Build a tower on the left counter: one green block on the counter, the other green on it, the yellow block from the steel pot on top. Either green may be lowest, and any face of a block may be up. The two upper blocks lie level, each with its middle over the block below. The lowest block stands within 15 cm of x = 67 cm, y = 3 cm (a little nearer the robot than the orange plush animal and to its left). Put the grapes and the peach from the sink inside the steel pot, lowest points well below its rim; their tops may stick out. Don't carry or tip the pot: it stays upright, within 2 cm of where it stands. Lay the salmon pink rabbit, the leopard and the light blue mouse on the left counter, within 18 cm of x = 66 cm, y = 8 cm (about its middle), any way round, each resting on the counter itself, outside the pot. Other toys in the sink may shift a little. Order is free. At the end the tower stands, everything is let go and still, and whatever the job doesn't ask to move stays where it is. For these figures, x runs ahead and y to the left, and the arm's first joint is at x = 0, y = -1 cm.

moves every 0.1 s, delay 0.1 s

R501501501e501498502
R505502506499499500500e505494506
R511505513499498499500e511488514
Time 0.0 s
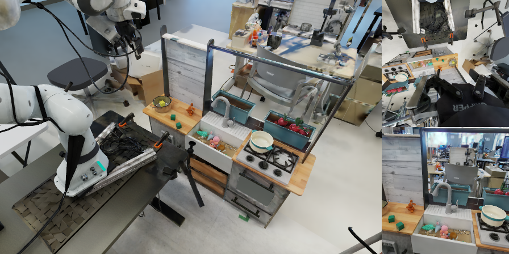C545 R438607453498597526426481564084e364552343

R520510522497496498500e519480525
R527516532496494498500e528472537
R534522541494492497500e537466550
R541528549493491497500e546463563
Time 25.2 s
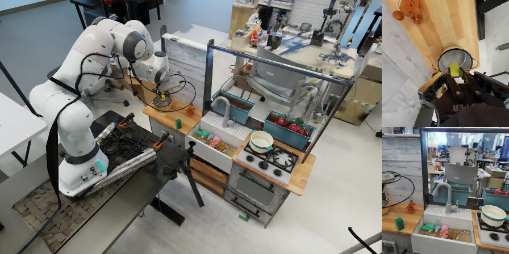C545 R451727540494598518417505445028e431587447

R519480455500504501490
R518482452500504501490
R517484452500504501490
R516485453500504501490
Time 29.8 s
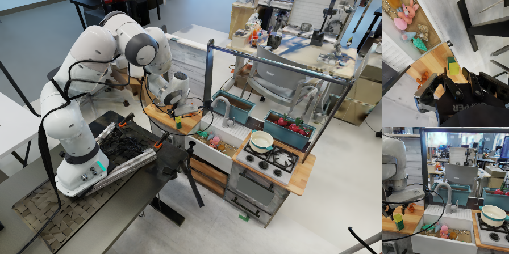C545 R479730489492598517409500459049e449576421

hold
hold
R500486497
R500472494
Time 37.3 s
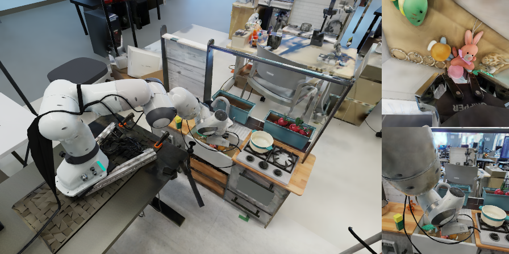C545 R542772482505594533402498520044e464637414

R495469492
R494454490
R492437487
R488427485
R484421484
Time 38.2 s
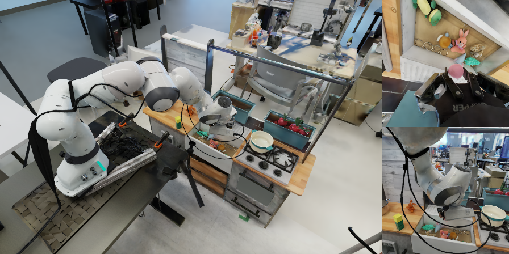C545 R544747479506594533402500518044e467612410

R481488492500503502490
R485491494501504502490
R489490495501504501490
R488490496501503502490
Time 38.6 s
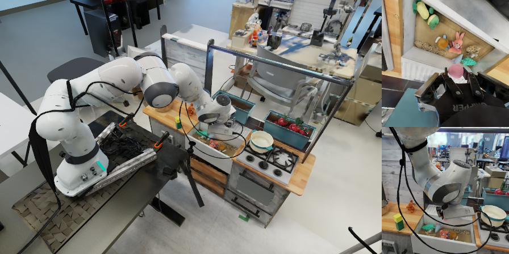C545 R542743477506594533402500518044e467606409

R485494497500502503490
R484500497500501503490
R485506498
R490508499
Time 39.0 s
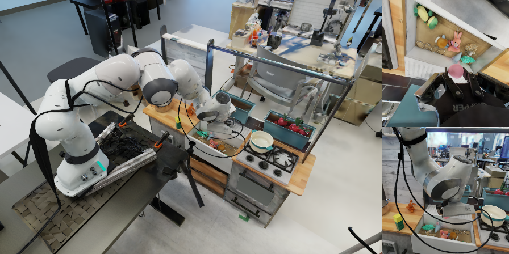C545 R540740476506594533402499520044e467602408

R496507500
R501504501
R504502501
R504501502
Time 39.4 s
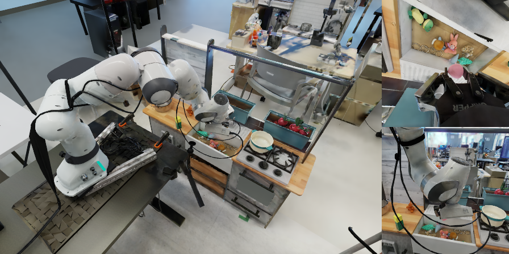C545 R537741476505594533402498520044e467602408

R504501502
R504501502
R504501502
R503502502
R502502502
R501503502
R501503501
R501503501
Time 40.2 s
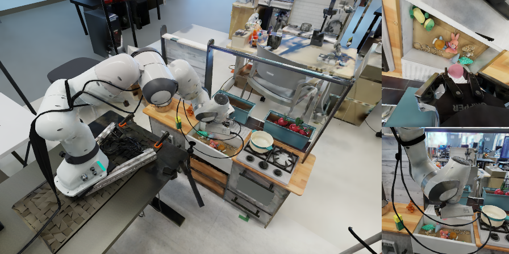C545 R538741476505594533402498520044e467602408

R500502501
hold
hold
hold
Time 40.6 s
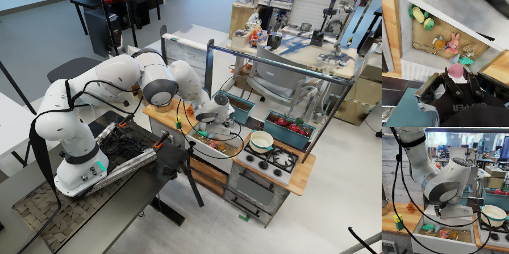C545 R539741476505594533402498521044e466602409

hold
R494480503498501500490
R489460507498504501490
R474449518497506501490
R457444525496507502490
R447455526495507502490
R445468521494507501490
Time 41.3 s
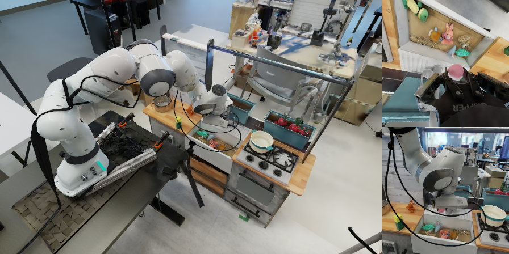C545 R534731486506594534403497525044e463595412

R449479514494508500490
R465487501495507500490
R468491500495507500490
R469492502496507499490
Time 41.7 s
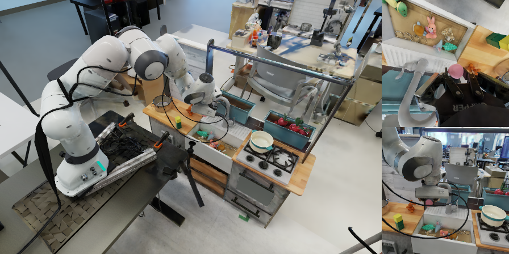C545 R520726496506595531404496529044e456587420

R465492508496507499490
R471492505496506499490
R469491508496506499490
R468490509496506499490
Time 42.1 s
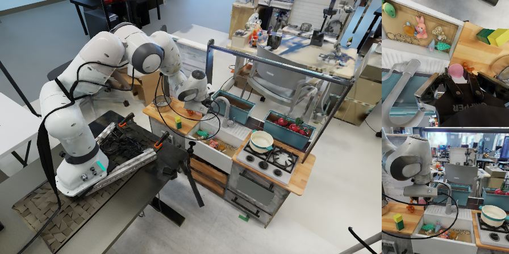C545 R512726501506596529406496533044e452585426

R464490512496507499490
R472490506497506499490
R471490507497506499490
R471491507497507499490
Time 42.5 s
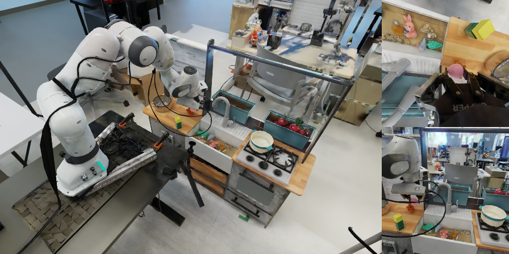C545 R502726509507596526407496537044e446584433

R467491510497508499490
R474491505497506499490
R472491508497506499490
R472491509497507499490
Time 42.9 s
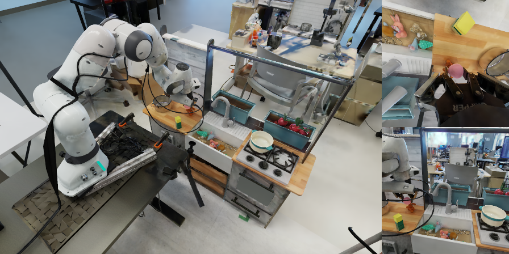C545 R493726515507597525409497540044e439583439

R468491512497508499490
R475491506498506499490
R474490508498506499490
R474490509498507499490
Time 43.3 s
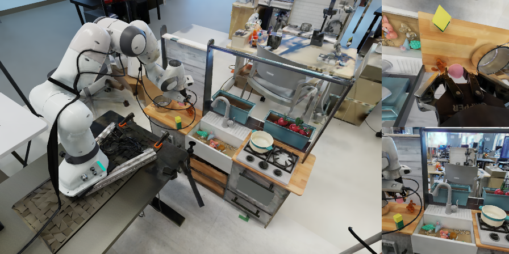C545 R484726522508597523410497544044e433583443

R471491513497508499490
R477491508497507499490
R475492511497506500490
R474494513497507501490
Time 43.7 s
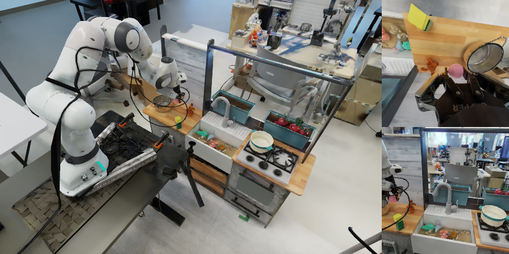C545 R474726528510597521412498548044e425583449

R472495516497508501490
R481496511497506500490
R480503514497506500490
R479509515497507500490
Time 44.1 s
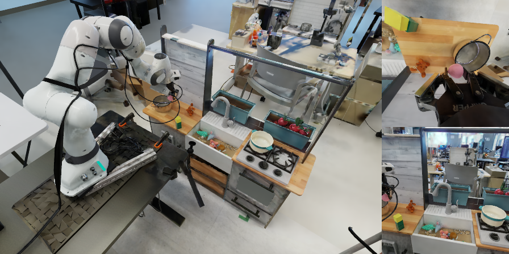C545 R464725535510598520414498551044e418583452

R477515519497508500490
R484513514497507500490
R487521513498506500490
R492525511498505500490
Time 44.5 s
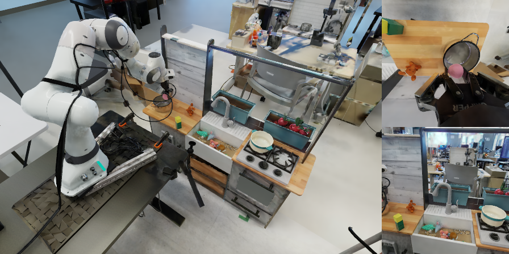C545 R456728541510598518416499555044e412587456

R495527509498505500490
R497525508498505499490
R500523506498504499490
R502519504498504499490
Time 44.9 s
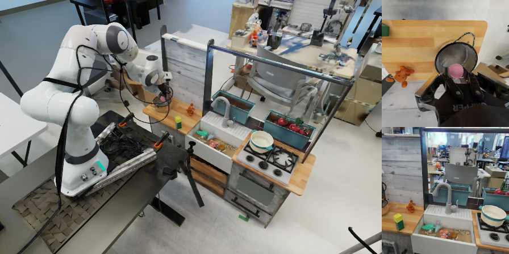C545 R451735544510598517418498557044e410593459

R505516502499503499490
R506513500499503499490
R507511500499503499490
R507507499499503499490
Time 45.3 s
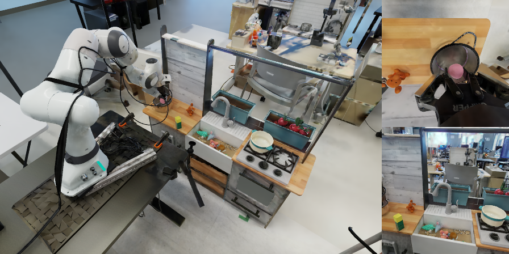C545 R450740545510598516418499557044e409598460

R507506498499503499490
R506507497499503499490
R506508496499503499490
R506506497499503499490
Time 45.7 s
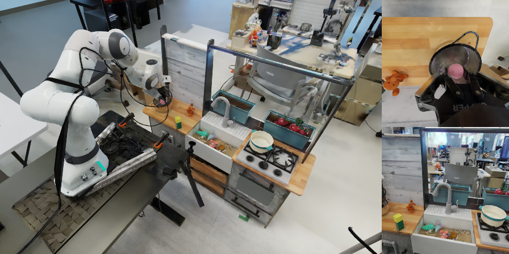C545 R450743545510598516418499557044e409600461

R506503497
R506501498
R506500498
R507499498
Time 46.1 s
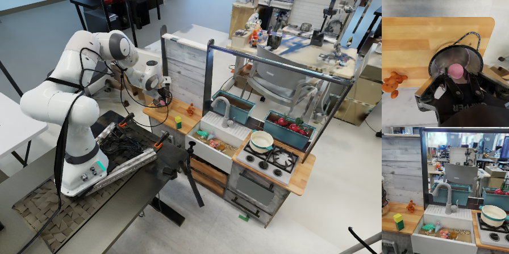C545 R450744545510598516418499557044e409601461

R507499497
R506500497
R503500498
hold
